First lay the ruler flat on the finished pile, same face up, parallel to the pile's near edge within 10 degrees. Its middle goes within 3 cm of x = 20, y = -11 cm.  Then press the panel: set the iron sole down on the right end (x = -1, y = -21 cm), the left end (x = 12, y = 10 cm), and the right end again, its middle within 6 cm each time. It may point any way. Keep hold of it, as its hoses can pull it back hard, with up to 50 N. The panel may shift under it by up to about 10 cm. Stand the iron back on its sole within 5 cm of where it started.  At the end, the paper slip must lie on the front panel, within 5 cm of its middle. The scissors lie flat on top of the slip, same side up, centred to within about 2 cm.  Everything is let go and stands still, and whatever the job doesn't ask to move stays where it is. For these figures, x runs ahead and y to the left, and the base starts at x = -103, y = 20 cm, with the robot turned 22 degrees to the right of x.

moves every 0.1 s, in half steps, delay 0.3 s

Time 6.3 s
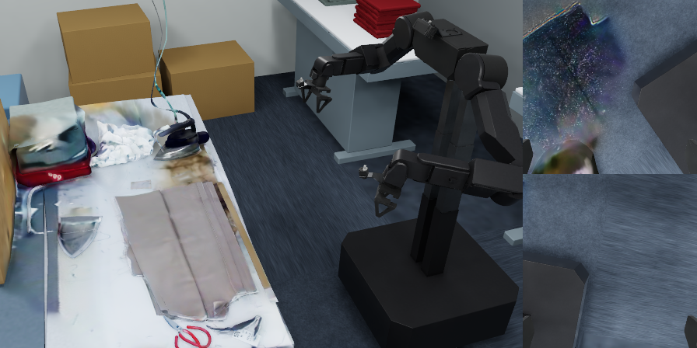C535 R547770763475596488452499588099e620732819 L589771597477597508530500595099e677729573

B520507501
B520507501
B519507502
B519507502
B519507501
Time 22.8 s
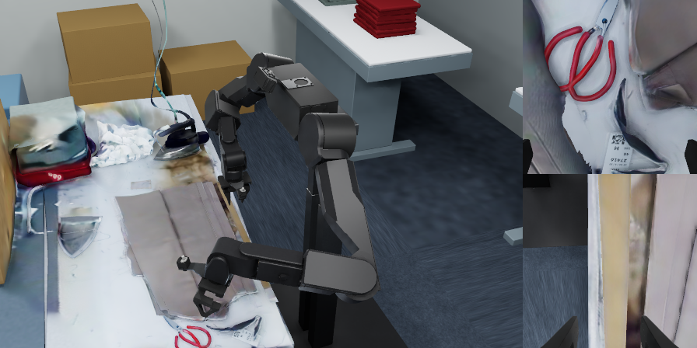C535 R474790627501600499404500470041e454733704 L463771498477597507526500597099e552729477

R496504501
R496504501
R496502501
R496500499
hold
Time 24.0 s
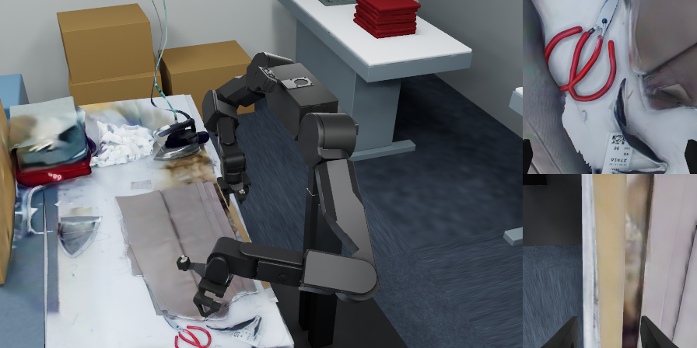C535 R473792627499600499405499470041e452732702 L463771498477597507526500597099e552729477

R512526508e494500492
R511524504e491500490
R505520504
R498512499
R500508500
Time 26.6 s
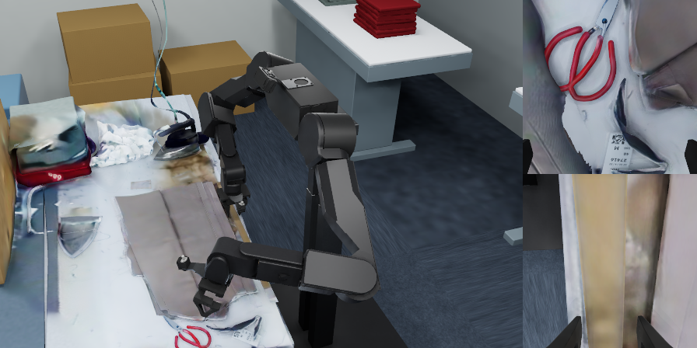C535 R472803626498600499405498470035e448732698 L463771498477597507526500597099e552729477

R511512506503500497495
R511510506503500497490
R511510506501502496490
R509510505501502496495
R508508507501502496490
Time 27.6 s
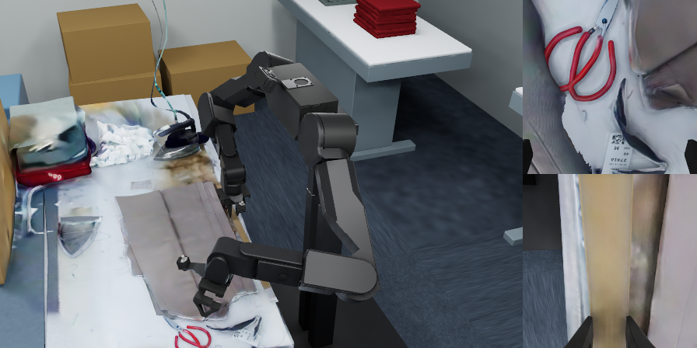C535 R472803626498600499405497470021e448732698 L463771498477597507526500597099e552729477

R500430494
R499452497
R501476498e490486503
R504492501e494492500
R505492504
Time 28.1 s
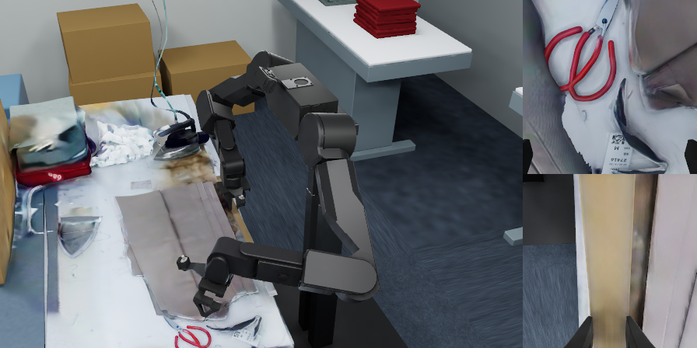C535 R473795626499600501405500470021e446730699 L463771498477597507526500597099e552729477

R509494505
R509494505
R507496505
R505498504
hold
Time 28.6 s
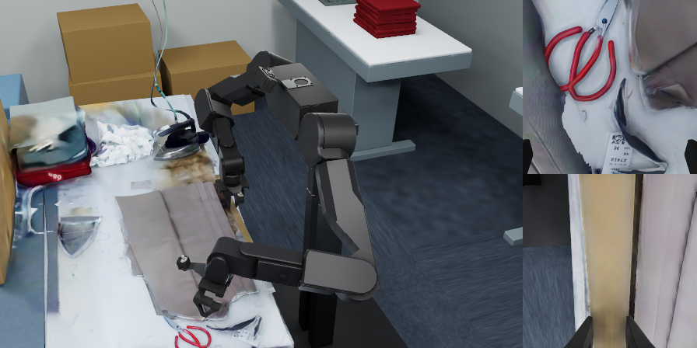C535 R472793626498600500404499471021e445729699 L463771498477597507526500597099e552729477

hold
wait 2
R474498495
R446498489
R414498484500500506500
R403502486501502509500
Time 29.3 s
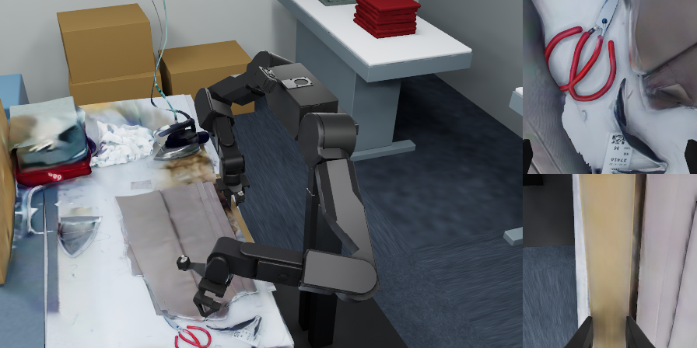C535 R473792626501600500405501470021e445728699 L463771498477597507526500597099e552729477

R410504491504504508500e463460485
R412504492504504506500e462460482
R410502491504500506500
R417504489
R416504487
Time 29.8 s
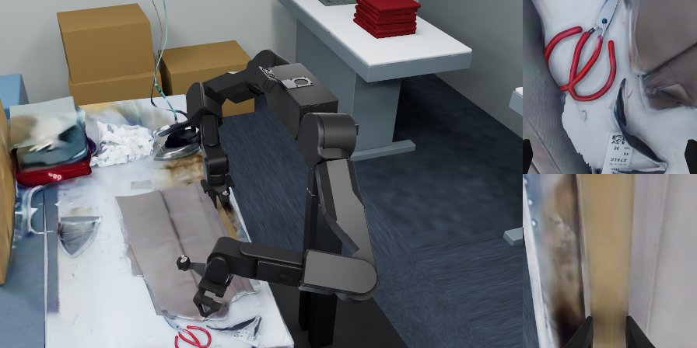C535 R458790622501600498405501468021e439721697 L463771498477597507526500597099e552729477

R412502484
R412498479
R412498479
R412498479501502504500e472474471
R412498479e471476468
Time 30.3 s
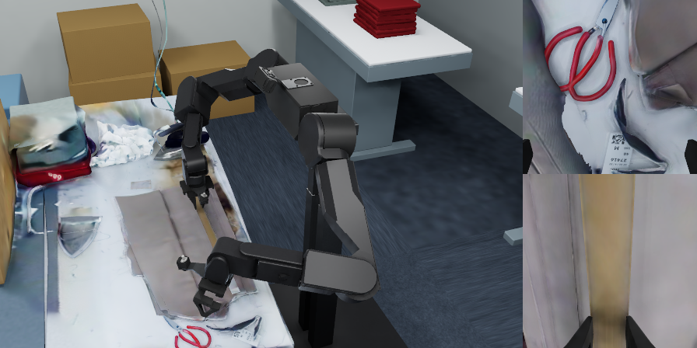C535 R442791621501600501405501467021e433714694 L463771498477597507526500597099e552729477

R411498483
R418502486
R417500483501502503500
R415496482
R414498484
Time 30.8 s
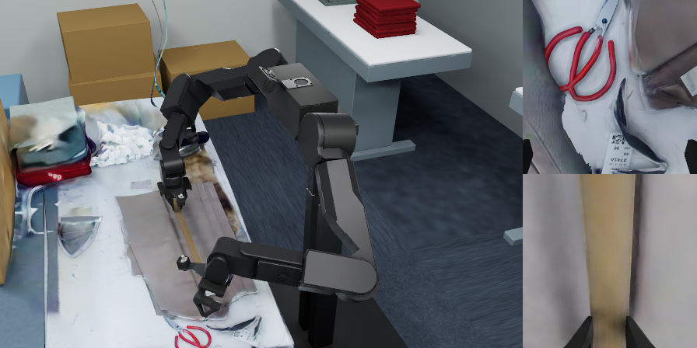C535 R424789618500600500406500467021e428709688 L463771498477597507526500597099e552729478

R423502485
R445502489
R467516492
R479528494
R482532496
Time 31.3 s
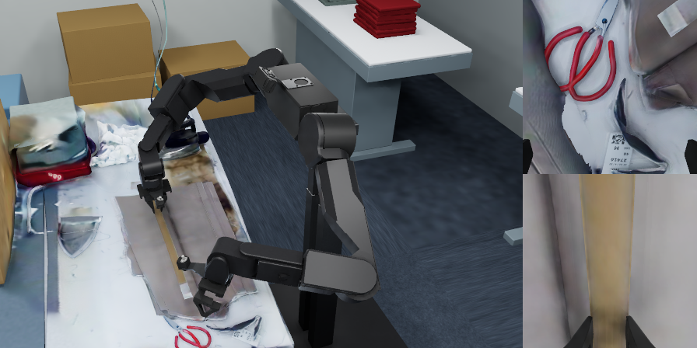C535 R409790615500600500406500466021e424707682 L463771498477597507526500597099e552729478

R491530497
R496530501
R497526501
R497526501
R498520499
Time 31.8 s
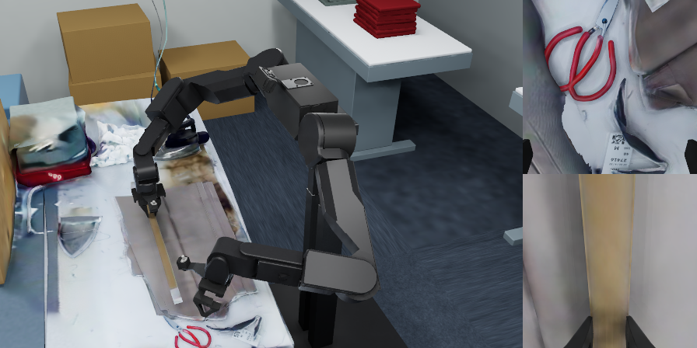C535 R405793613499600499405499468021e423708679 L463771498477597507526500597099e552729478

R500520500
R498522499
R498522499
R500518500
R498512499
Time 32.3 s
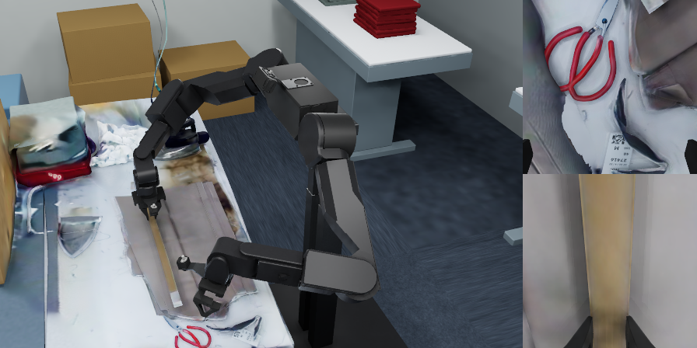C535 R404796614499600499405499468021e423709678 L463771498477597507526500597099e552729478

R498510499
R498510499
R498510499
R498510499
R502508501
R500504500
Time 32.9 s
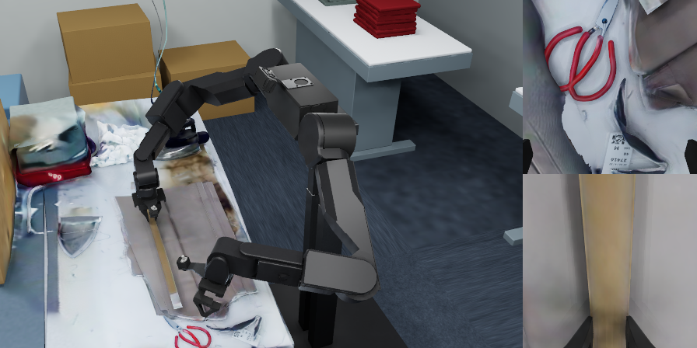C535 R404798614499600499405499468021e423710677 L463771498477597507526500597099e552729478

hold
hold
hold
hold
R500500500500498500528
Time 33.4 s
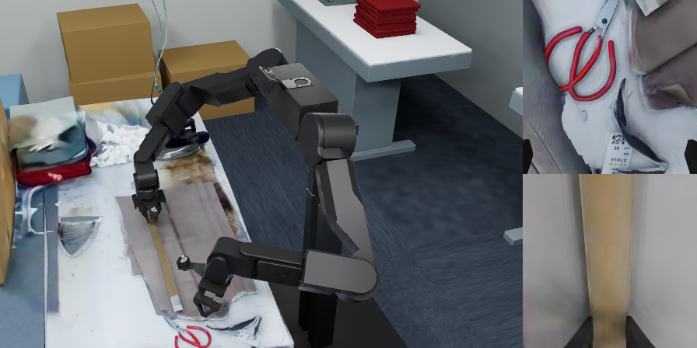C535 R404799614499600500405499468021e423711676 L463771498477597507526500597099e552729478

R500500500500498500528
R500500500500500500518
hold
hold
hold
hold
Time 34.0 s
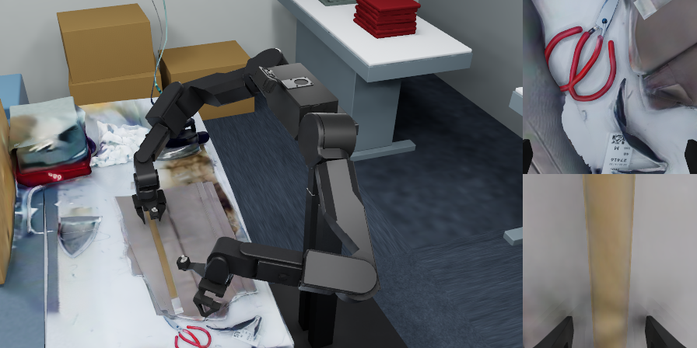C535 R404799614499600500406499467047e423711676 L463771498477597507526500597099e552729478

R500474500
R500450500
R497432497
R492422499
R493448502
R497474497
R501490496
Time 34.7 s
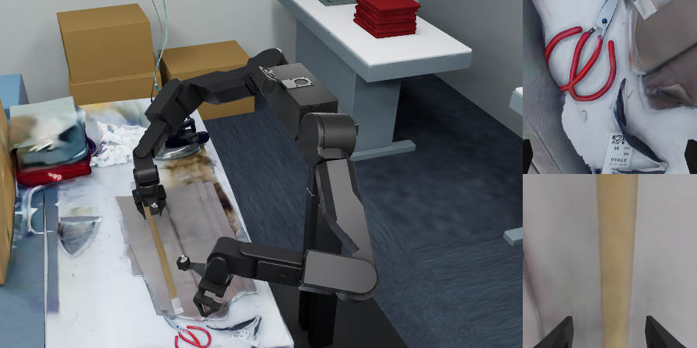C535 R405792614501600502406501467047e423708677 L463771498477597507526500597099e552729478

R501492498
R501492498
R498492499
R497494501
R497496501
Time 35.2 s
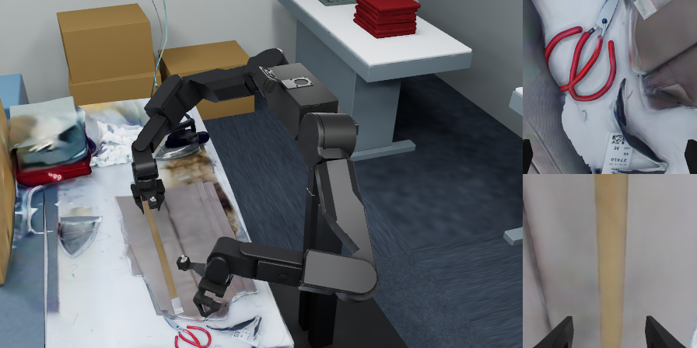C535 R405788614500600501406500467047e423705679 L463771498477597507526500597099e552729478

hold
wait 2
Re489474490
Re480448478
R497500508e475434468
R503504503e477438462
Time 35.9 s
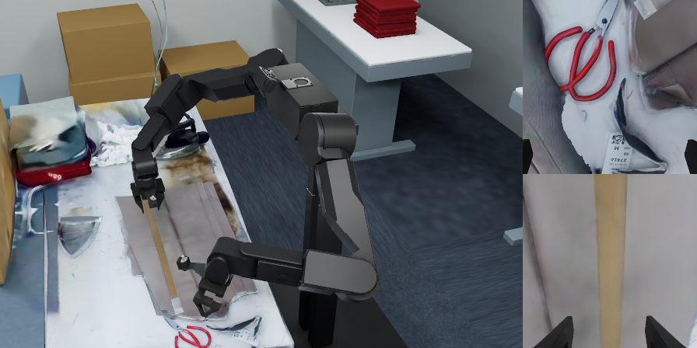C535 R405788613500600499406500467047e422704679 L463771498477597507526500597099e552729478

R508508503e478436456
R501500496e477426445
R495494496e479422439
R493498508e482422438
R493502513e487428436
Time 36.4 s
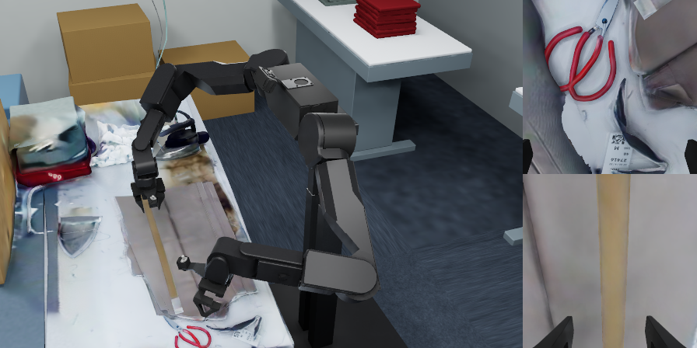C535 R405788614500600500406500467047e418693673 L463771498477597507526500597099e552729478

R494500511e489430430
R491496507e491472435
R491496507e495490456
R494506504e496506464 L495502502e500498511
R496518505e495514462 L497506497e504492512
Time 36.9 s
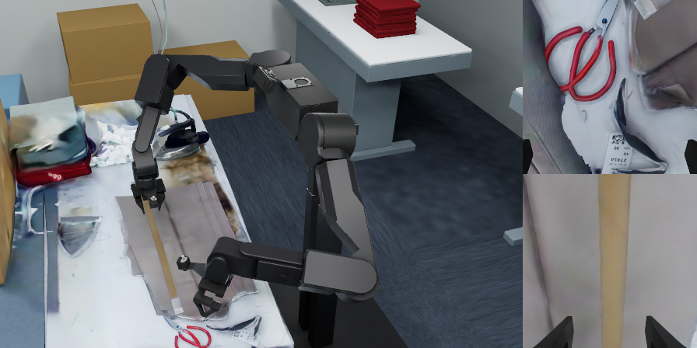C535 R405787613500600501406500466047e415681662 L464771498477597507526499597099e552730478

R498510512e495504462 L504502501e502482511
R485478507e497478461 L503484499e500468506
R477468505498504506500e496468458 L501476496e499462504
R482472504498504506500e496470458 L503478499e500462506
R486474503e496474458 L504482499e500464506
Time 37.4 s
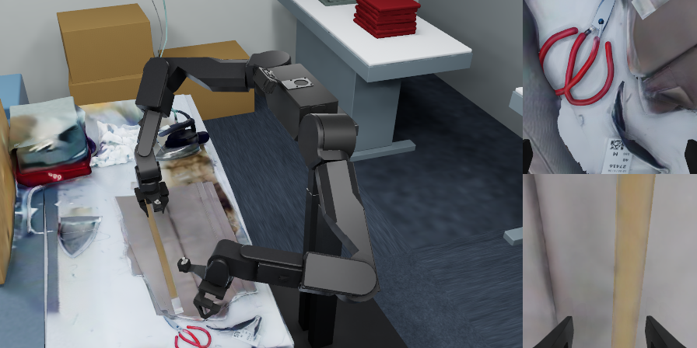C535 R408791614502600501406502465047e415683660 L463774499476597507527500596099e552731479

R490476511e498480465 L504484501e498464506
R491480514e499484468 L502480501e498464506
R493484514e499488466 L504482501e498464506
R498482512e498490470 L501480503e498464506
R498478506e499492472 L503478499e499462504
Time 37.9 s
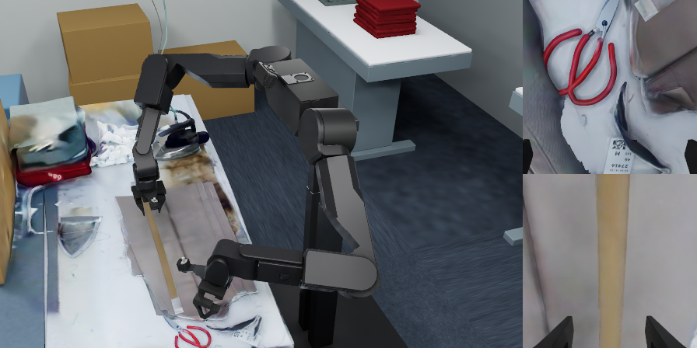C535 R405789612499600499406499466047e414679658 L463773498476597506526500597099e552728479

R499478504e500492477 L500476500e497462503
R499478502e500470489 L500478500e497458497
R499480502e500492481 L500480500e497466503
R498486499e499480491 L498480495e500468500
R501484498e500494483 L494478498e498474506
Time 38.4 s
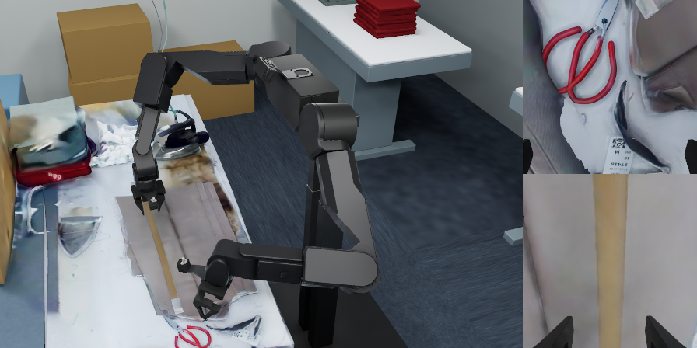C535 R405789614499600500406499467047e414677656 L463773499477597507525499597099e552726480

R501486498e501482492 L498482495e499470502
R501486498e501490485 L496480499e498472506
R501488498e501484492 L497484497e501472504
R500488500e500486487 L499482497e500472506
R500478500e501474492 L499476497e499466502
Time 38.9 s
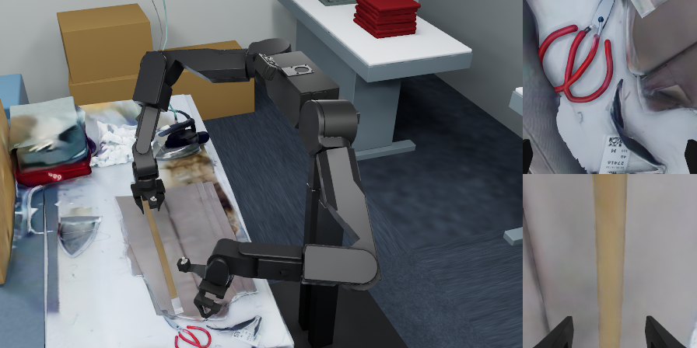C535 R405788614499600500406499467047e414676655 L463773499477597507526499597099e552723480

R496478499e500474494 L499478497e499470502
R498486499e500482494 L499484497e501476503
R501492498 L495488496e500484506
R503494499e500490494 L494488498e500484506
R503494499e501490492 L494488498e500486506
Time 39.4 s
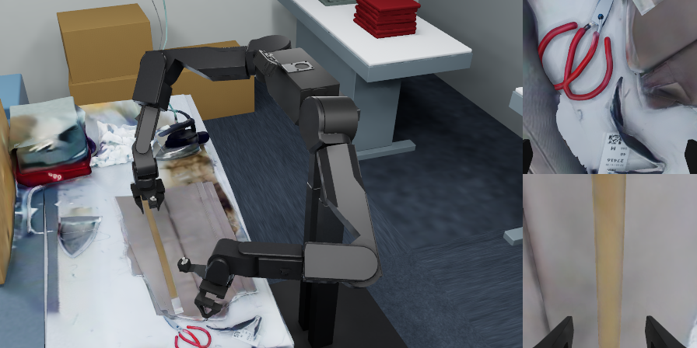C535 R404788614499600500406499467047e414675654 L464773499478597507525498597099e552721480

R504492501e499488496 L496484501e498484506
R500490500 L496484499e499484504
R498494499 L497490497e501486504
R498494499 L497490497e501486504
R498494499 L497490497e501486504
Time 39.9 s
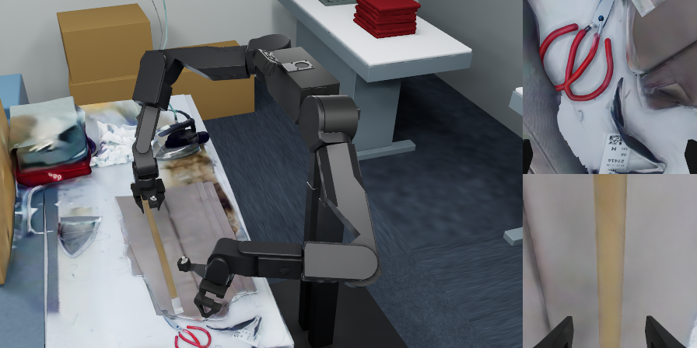C535 R405788614499600500406499467047e414675654 L464773499478597507526499597099e552721480

R498494499 L497490497e501486504
R499494497 L496492499e500488506
R499496497 L496492501e500490506
L496494501e499492508
L498496499e499492508
Le499492508
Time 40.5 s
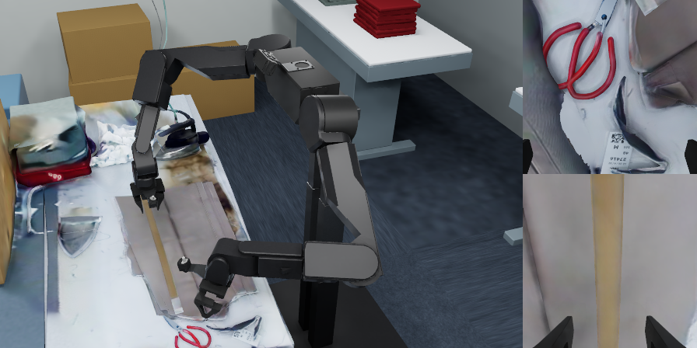C535 R404787614498600500406499467047e414674655 L464772498477597507525499597099e552720480

Le501492509
R504490529501510498500
R508482556501520498500
R508478579500524500500e516498610
R507478581498526499500e523506619
R515482565494526498500
R521486565499522496500
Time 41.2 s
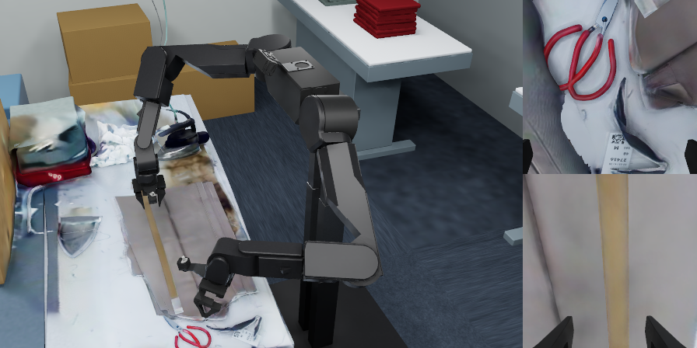C535 R405785620498600501404499474047e415673661 L464772498477597507525499597099e552720480

R522484563498522495500e535508591
R516480567499524497500e544510601
R513484575496528499500
R519486573499524497500
R517482566499524497500
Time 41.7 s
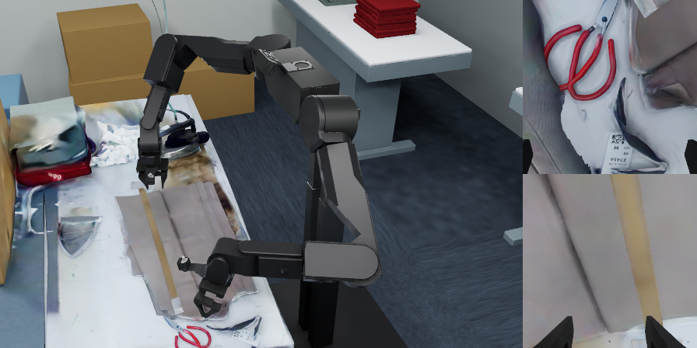C535 R406779637499600500400499495047e421672684 L464772498477597507526499597099e552720480

R512480566498524499500e553502577
R507478570500524500500e559502579
R510482572498526499500
R515484571501524498500
R514482569500524500500
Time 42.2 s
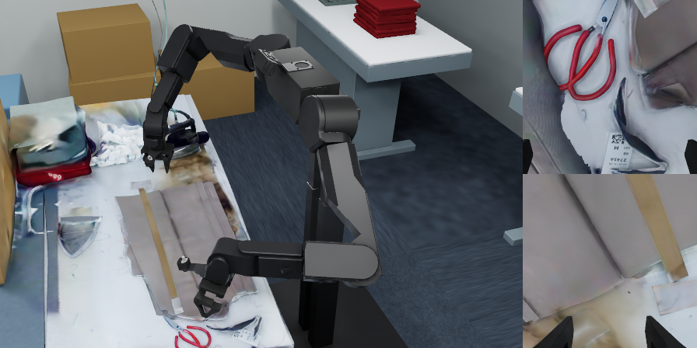C535 R408775655499600500401499517047e432671703 L464772498477597507526499597099e552720479

R508480571500524500500
R510478572498526499500
R504476572499526502500
R501474573499524502500
R502474571499524502500
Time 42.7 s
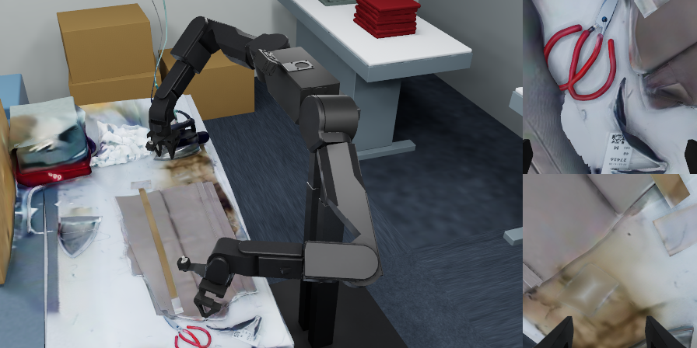C535 R412771673500600500407500537047e445668716 L464772498477597507526499597099e552720479

R499476574499526502500
R500478577500526500500
R496480583504528501500
R495482585503528503500
R497486584501526503500
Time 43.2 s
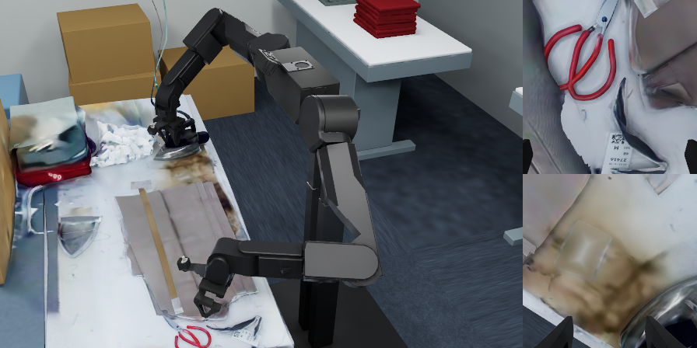C535 R415767689501600499416502554047e456664725 L464772498477597507526499597099e552720479

R497490586501526503500
R495492590503524503500
R499494585503522503500
R501498575504522501500
R503500563503518499500
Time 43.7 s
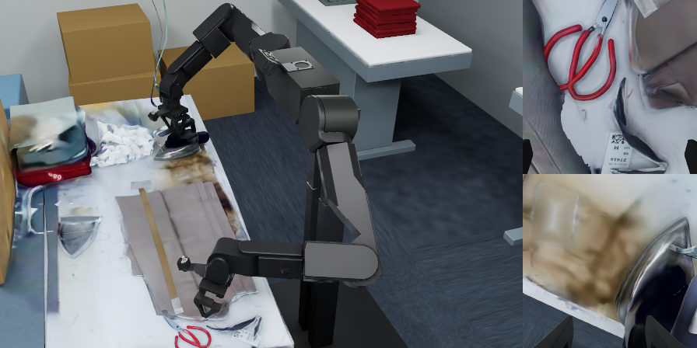C535 R416764706501600499427501569047e465662730 L464772498477597507526499597099e552720479

R500500540502510501500
R504500542504510499500
R509502541503510499500
R508502543503510499500
R510502542503510497500
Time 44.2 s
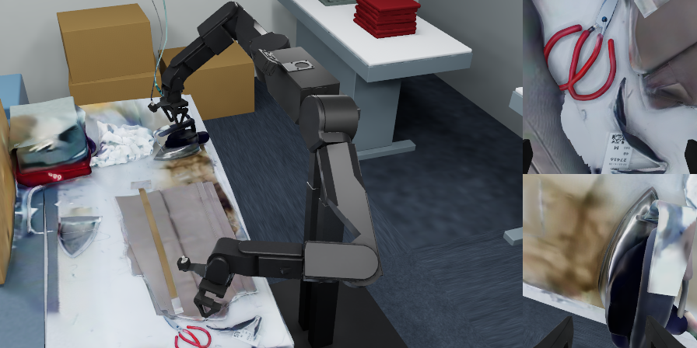C535 R415763717499600498435500576047e469661731 L464772498477597507526499597099e552720479

R511502536503508497500
R509504535503508499500
R509504533503508499500
R511502536503508497500
R509502529503506497500
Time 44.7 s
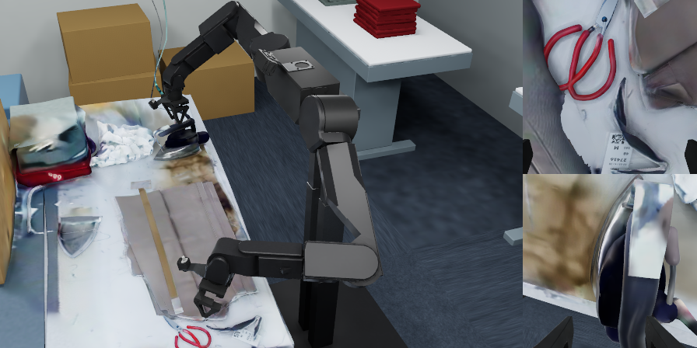C535 R415763722498600498439500579047e470660732 L464772498477597507526499597099e552720479

R508502524503506499500
R510502519
R511502517
R509502516
R510502514
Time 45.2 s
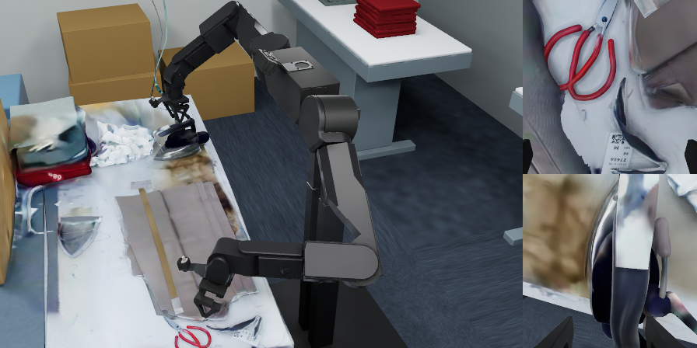C535 R415763724498600498440500580047e470660732 L464772498477597507526499597099e552720479

R506500513
R503500510
R501500504
hold
hold
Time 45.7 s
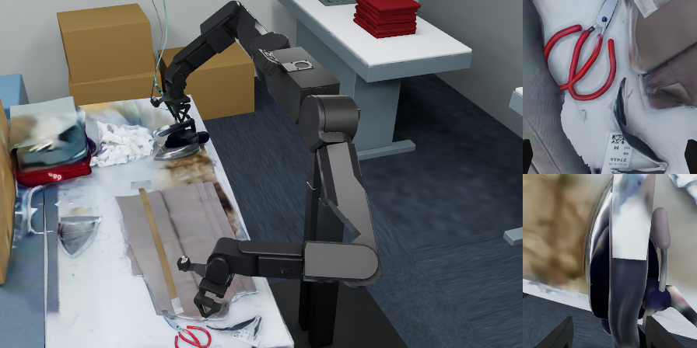C535 R417763726499600499442500581047e470660732 L464772498477597507526499597099e552720479

hold
R497516508503502499500
R496536518503506499500
R498546516
R495546502
R495540496
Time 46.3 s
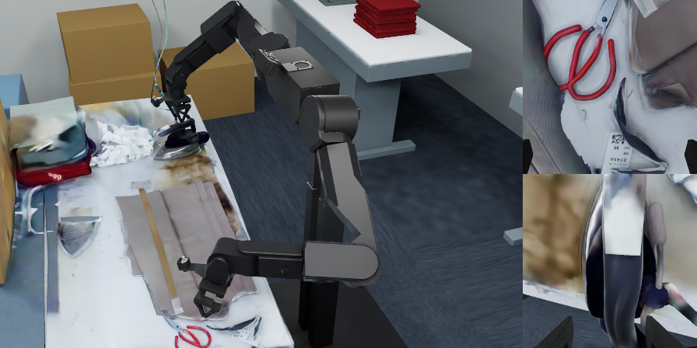C535 R417765728499600499444500583047e470661732 L464772498477597507526499597099e552720479

R499536497
R498528499
R497516497
R497512497
R495514496
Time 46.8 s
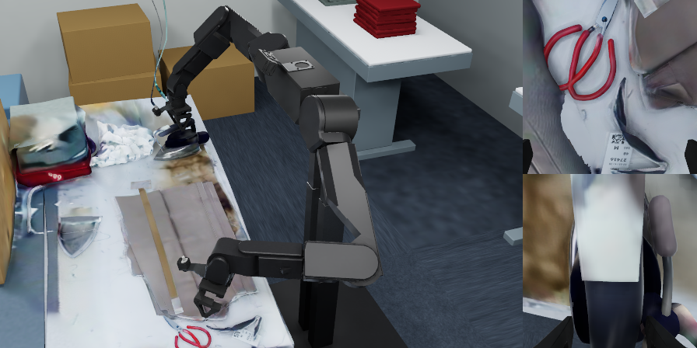C535 R417775729499600500445500583047e462664728 L464772498477597507526499597099e552720479

R498518495
R496516494e493514495
R496516494e494514498
R495514496
R486504493
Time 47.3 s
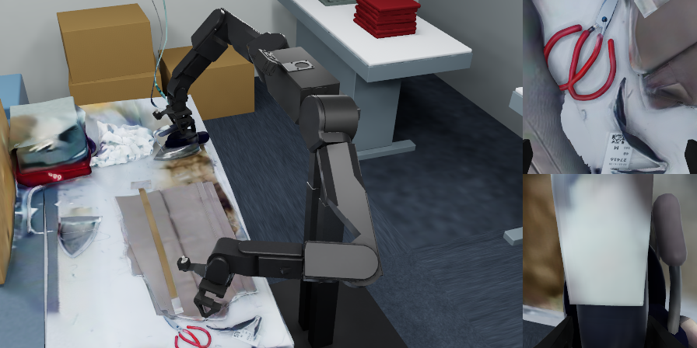C535 R417779730500600500445500584047e459666727 L464772498477597507526499597099e552720479

R487500489
R490498492
R492498493
R492498493
R492498493
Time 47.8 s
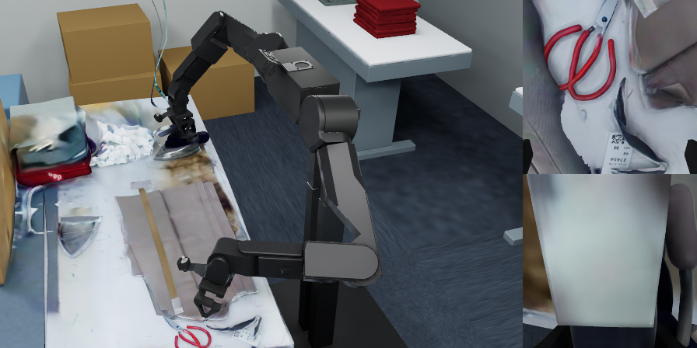C535 R418782730501600500446500584047e458668726 L464772498477597507526499597099e552720479

R494500494
R496500494
R497498497
hold
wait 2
R500498500500500500460
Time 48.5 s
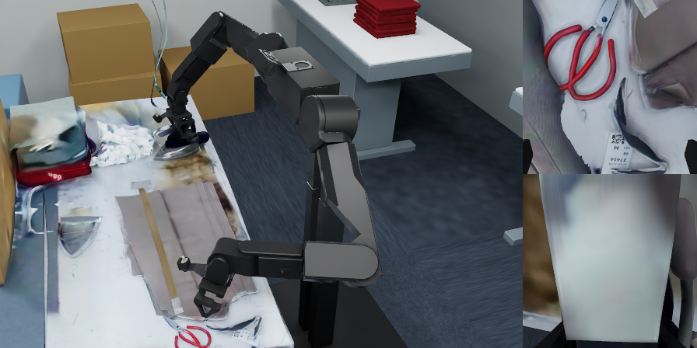C535 R417782729500600500445500583047e458669726 L464772498477597507526499597099e552720479

R500498500500500500460
R500498500500500500467
R501498496500500500475
R501498496500500500475
R501498498500500500475
R490472499499498502490
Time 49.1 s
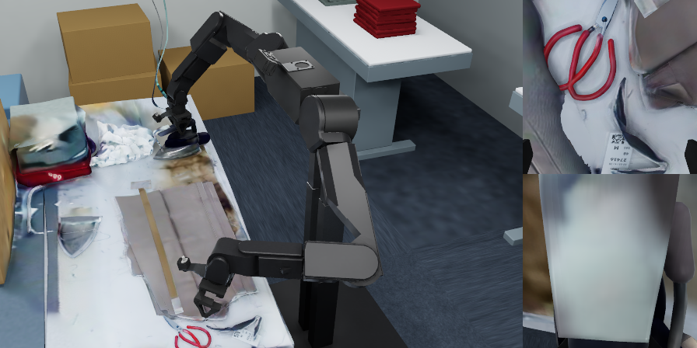C535 R417782730500600501445499583027e458668726 L464772498477597507526499597099e552720479

R481444500500498506490
R466424494498498512490
R449408499498502518490
R459426483498502516490
R476448466497498514490
R499468442497492508490
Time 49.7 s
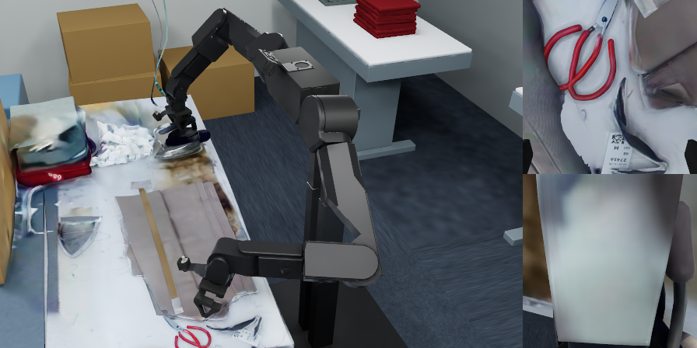C535 R417776727502600501441500581027e461666728 L464772498477597507526499597099e552720479

R506476424494488506490
R503476416493488508490
R501476420493490508490
R502474424494490506490
R502474424495488507490
